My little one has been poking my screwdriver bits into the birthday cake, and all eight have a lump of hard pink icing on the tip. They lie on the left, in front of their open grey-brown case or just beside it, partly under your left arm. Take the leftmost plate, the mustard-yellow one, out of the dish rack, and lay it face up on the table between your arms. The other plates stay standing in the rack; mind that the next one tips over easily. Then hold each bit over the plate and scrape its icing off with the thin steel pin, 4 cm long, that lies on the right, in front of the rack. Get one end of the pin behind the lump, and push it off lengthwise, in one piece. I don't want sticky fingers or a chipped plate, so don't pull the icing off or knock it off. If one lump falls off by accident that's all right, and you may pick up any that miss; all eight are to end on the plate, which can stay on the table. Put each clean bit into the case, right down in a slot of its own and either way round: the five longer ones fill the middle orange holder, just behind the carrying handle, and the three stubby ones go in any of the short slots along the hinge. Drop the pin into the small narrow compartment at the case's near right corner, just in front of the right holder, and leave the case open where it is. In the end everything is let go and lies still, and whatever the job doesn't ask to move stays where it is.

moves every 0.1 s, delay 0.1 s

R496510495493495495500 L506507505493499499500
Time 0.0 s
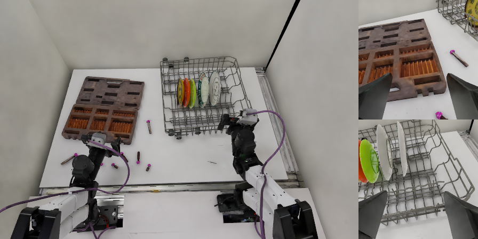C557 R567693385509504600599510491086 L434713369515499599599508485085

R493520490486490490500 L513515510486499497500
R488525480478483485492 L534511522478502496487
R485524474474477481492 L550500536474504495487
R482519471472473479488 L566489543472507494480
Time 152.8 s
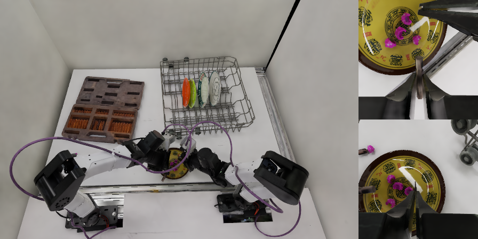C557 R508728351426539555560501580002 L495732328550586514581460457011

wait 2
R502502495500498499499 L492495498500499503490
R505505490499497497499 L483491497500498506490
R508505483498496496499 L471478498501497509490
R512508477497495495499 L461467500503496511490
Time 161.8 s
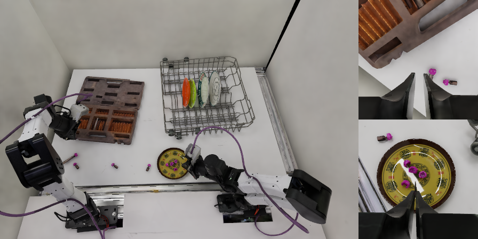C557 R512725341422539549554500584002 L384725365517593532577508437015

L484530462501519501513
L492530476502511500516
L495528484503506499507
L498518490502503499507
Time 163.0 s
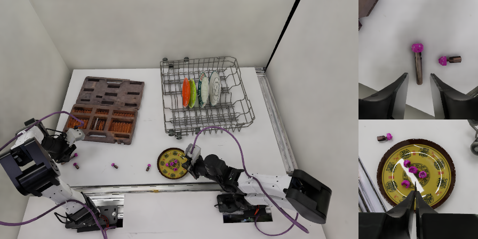C557 R512725341422539549554500584002 L377737349522594525565505424035

L503501499
L502500500
hold
hold
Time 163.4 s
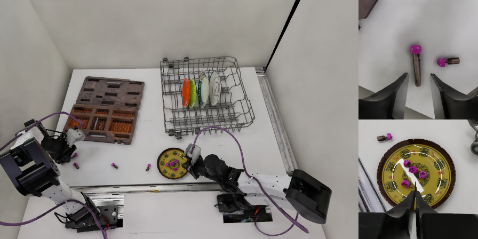C557 R512725341422539549554500584002 L378738348524594526564505424035

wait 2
L500505503500498501500
L499509506500497501500
L500512507500496501500
L500511506499496500500
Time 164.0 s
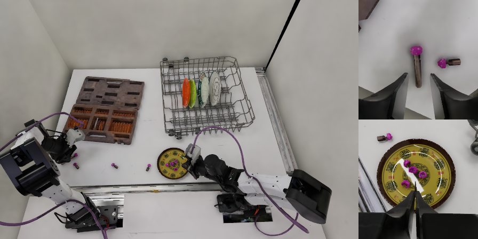C557 R512725341422539549554500584002 L378738349523593528565507424035

L500513503498497500500
L502515500498498499500
L502514499
L503514499
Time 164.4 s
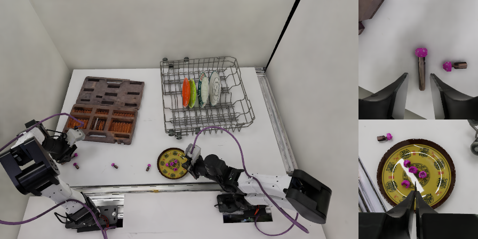C557 R512725341422539549554500584002 L377740350522593529566507425035

L502513500
L502513500
L502512499497499499500
L503510499497499499500
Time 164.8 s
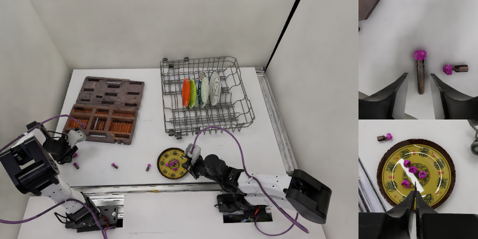C557 R512725341422539549554500584002 L377742350522593529566507425035

L503508499497499498500
L503506499497499499500
L503506499497499499500
L503506499497499499500
L503506499497499499500
L503506499497499499500
L502505499
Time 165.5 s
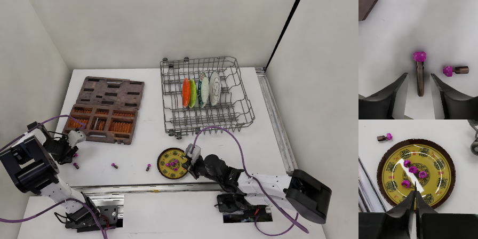C557 R512725341422539549554500584002 L378744350523593527566506425035

L501503499
hold
hold
L499500499499499500465
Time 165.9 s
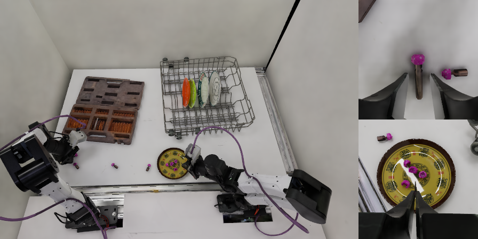C557 R512725341422539549554500584002 L378744349523593527566505425035

L500499498499500500465
L500499499499500500478
L499500499500500500490
L503490496498500499490
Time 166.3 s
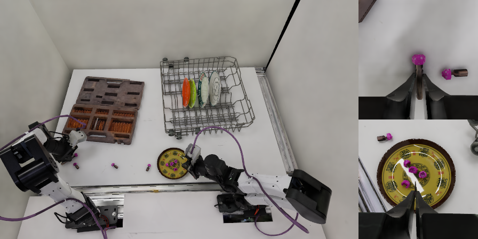C557 R512725341422539549554500584002 L378744349523593527567505426011

L507480492496499497490
L510459492496498496490
L511439495497496496490
L525436499499493497490
L543444496498491495490
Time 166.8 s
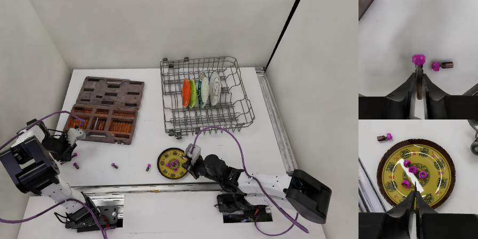C557 R512725341422539549554500584002 L381736348526594524568500427011

L569464492495489491490
L582478492494487488490
L591487489493485487490
L594489487492483486490
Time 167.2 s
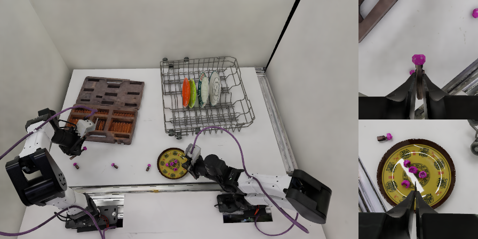C557 R512725341422539549554500584002 L404725347529593521572493431011

L593488489493482486490
L592487493494482486490
R495496501501499502499 L591489495493482486490
R491493501502499503499 L592490497493482485490
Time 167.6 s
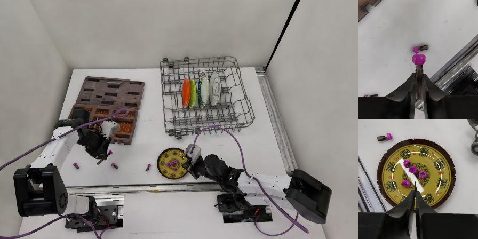C557 R512725341422539549554500584002 L431723342536592516576481438011

R485493499502497503499 L592489501494481486490
R479492496502495504499 L592486504496481486490
R475490495503494504499 L591487505498483486490
R471487495503493505499 L589490506498484486490
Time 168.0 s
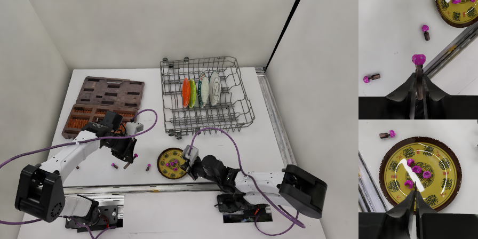C557 R510728339421542546550500587002 L463721336545589511579467448011

R469483497503493506499 L577501507499487489490
R468482499503494506499 L567509510501490491490
R475484504503497506499 L551514513504492494490
R481487508503499505499 L541517514506494496490
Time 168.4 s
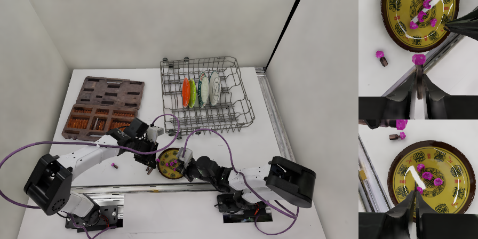C557 R504729338419542542546500589002 L485726331549587507579459455011

R487488510503501505499 L530516513507495497490
R488488510502501504499 L523515511506497498490
R490488508502501504499 L515509510506498498490
R491489506502501503499 L510503510505499498490
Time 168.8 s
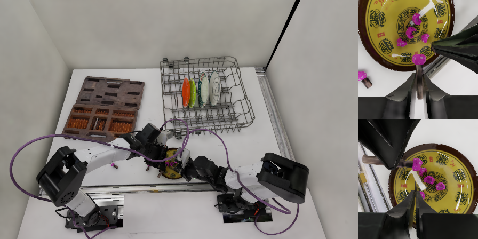C557 R503729339419542542546500589002 L491731331549587508580459456011

R492490505502500503499 L507498510506499497490
R493490505 L505497510506499498490
R493490505 L504497509505499498490
R492490504502500503499 L503498509505499498490
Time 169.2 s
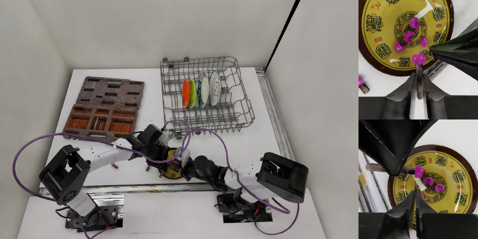C557 R503729339419541542546500589002 L493732331549587508580459456011

R492490504502500503499 L503498509505499498490
R492490505502500503499 L502498508505499499490
R493490504 L501498506504500499490
R495492503 L501498504
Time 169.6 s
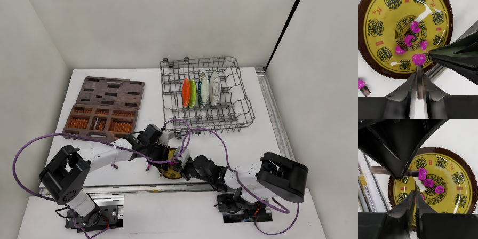C557 R502728339419540542546500589002 L493732333550586511580459455011

R498496502 L500498502
L500498501
L500498500
hold
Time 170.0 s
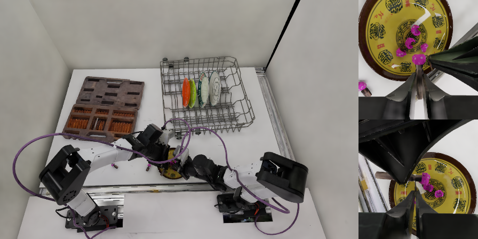C557 R501727340418539543546500589002 L494732333551585512579459455011

hold
hold
hold
hold
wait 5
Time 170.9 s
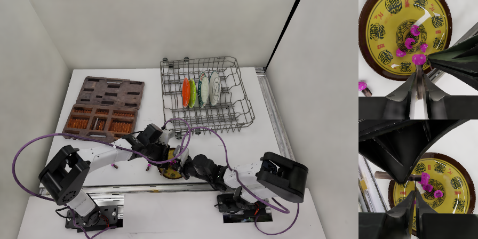C557 R501726340418538543546500589002 L494732334551585512579459454011

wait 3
R497499502
R493498505500501501499
R492500505
R493505504
R498509501499500498499
R500507500
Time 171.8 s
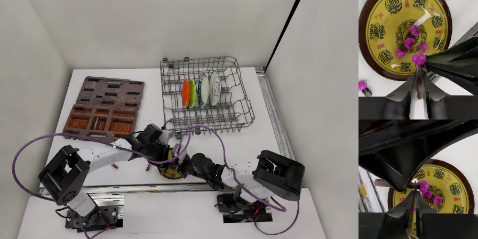C557 R498726342418537543546500589002 L493732334550586512579460454011

R501505500
R501505500
R502505502499501498499
R503505503
R505505506499503498499
R506505509499504498499
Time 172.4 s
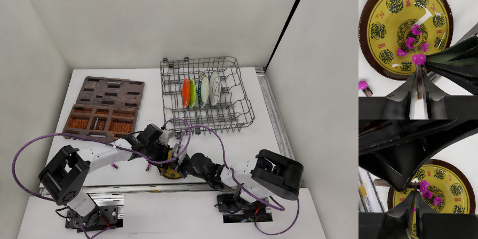C557 R498726342418537542546500589002 L493732334550586512579460454011

R508505512499506498499
R510505516499507498499
R512505519500509498499
R514506521500510498499 L500500497
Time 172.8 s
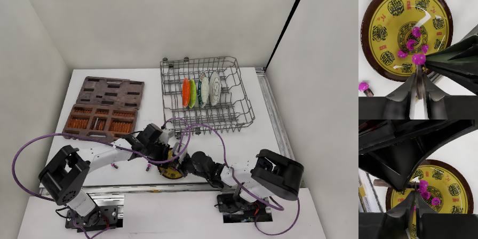C557 R499726343418537543547502588002 L494732335551585514579460454011

R516506522500511497499 L499501495
R517506524500512497499 L499501494
R515506520500510497499 L500500497
R513506515500508498499
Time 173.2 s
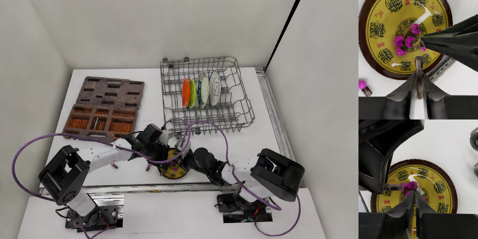C557 R503726350422537551555501584002 L493732333551586511579459454011

R509506510500506498499 L500500504
R509506509500506498499 L500500504
R508506508499505498499 L500500504
R510506509499506498499 L500500504
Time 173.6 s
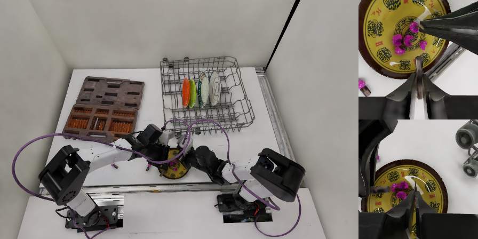C557 R505726353424537554558501581002 L493732332551586510579459454011

R508506507499505498499 L500500504
R508506506499504498499 L501500504
R508506507499504498499 L501500504
R509506508499505498499 L501500503
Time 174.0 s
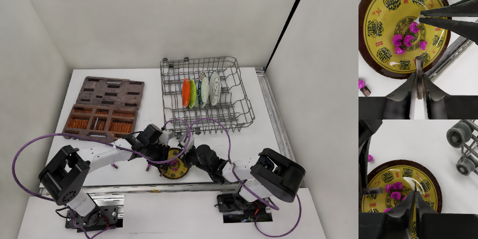C557 R506726355426537556561501580002 L493732332551586511579459454011

R507506505499504498499 L500500503
R505506502499503498499 L500500503
R504506501499502498499
R504506502499502498499
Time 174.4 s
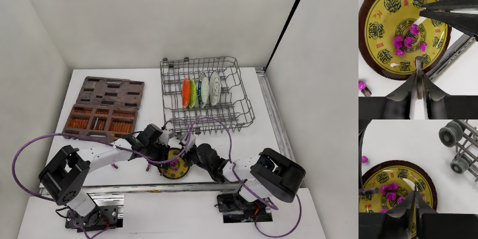C557 R507726356427537558562501578002 L494732333551585512579459454011

R504506501499502498499
R504506501
R503505500
R503505500
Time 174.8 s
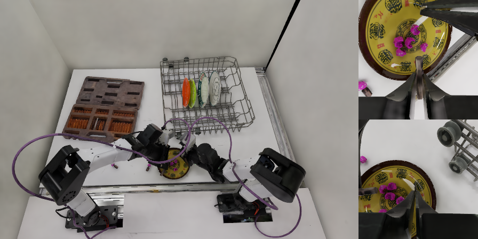C557 R508726357428538558563500578002 L494732333551585512579459454011

R502504500
R502504499
R501503499
R501502499
